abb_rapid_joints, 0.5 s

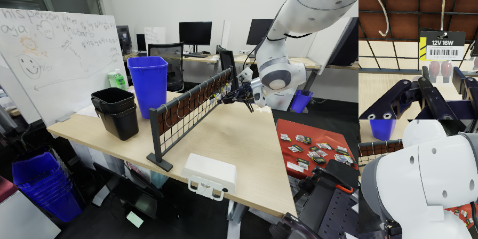R joints 41 42 -55 -129 135 124 49, 646 -85 129, 79 26 -55, 32 -95 0, 37. Camera 229 513 460, 67 -51 -54, -61 -79 -1
MoveAbsJ [41.5,41.5,-54.9,-129.3,134.7,124.2,48.8], vmax, fine, tool0;
g_MoveTo 37.2;

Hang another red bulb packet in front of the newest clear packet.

MoveAbsJ [41.6,41.6,-54.8,-128.8,134.5,124.8,49.3], vmax, fine, tool0;
g_MoveTo 28.7;
